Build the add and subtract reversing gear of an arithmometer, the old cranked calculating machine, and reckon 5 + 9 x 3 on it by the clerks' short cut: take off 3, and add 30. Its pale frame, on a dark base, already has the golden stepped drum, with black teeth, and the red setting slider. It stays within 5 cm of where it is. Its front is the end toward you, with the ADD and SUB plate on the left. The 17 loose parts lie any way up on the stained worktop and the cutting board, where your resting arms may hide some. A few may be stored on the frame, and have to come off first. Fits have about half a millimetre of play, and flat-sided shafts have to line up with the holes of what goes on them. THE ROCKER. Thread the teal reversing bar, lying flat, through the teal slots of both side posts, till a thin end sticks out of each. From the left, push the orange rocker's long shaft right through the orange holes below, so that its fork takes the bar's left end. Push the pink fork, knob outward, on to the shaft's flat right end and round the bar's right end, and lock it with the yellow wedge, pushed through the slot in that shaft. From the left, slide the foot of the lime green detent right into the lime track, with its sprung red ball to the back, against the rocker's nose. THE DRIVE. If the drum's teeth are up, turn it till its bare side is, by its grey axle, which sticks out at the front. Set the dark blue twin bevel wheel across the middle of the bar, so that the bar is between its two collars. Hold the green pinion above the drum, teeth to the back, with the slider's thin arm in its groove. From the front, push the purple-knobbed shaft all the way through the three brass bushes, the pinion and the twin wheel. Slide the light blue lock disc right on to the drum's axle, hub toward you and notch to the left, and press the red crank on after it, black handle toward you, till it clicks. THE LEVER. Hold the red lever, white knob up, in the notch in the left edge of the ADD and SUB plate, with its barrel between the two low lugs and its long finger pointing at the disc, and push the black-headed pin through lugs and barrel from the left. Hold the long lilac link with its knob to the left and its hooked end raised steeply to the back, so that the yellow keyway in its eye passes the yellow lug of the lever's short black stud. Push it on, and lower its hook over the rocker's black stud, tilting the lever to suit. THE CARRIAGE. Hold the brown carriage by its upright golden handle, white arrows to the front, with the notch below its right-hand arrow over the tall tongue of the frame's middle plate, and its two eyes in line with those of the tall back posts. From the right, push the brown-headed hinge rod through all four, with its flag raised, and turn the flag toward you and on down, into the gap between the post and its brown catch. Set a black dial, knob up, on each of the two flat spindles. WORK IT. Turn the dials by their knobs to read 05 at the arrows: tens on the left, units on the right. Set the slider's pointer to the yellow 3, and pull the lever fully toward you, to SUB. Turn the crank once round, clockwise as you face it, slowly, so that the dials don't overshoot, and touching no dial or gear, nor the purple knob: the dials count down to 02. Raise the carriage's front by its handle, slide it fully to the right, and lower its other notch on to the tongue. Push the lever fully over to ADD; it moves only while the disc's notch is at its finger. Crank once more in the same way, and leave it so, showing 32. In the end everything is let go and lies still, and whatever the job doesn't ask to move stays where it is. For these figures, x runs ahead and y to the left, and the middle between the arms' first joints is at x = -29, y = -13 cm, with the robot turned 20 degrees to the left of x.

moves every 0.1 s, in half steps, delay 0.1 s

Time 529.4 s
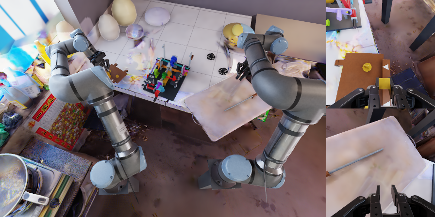C562 R619730422458584466409461516027 L400745447539587470440500420021

R720586466476570569500
R738592455482576572500
R690574460488562556500
R681572455492560551500
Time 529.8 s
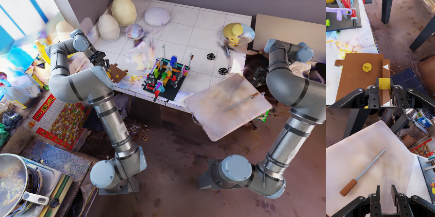C562 R645739418428564474432441543027 L400745447539587470440500420021

R657562455496554544500
R627552463496544534500
R589538472497532524500
R554526481498520514500
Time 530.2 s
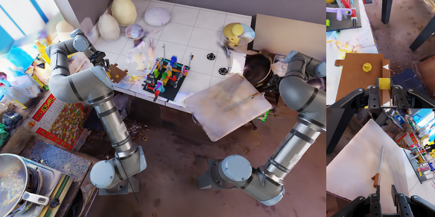C562 R662746414414550489453432557027 L400745447539587470440500420021

R528518490499510507500
R512512495499504504500
R505508497
R501508499
